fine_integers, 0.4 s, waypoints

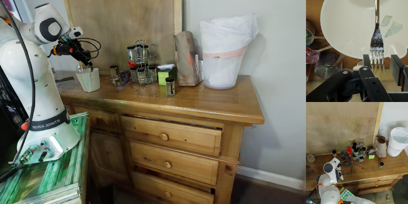R 140 459 158, 33 37 -87, -74 67 1, 30. Camera 228 -595 325, 25 86 -44, 94 -32 -10
14011,45894,15820,-10756,24275,2928,2962

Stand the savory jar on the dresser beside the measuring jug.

14433,45085,17710,-10642,24063,3013,5152
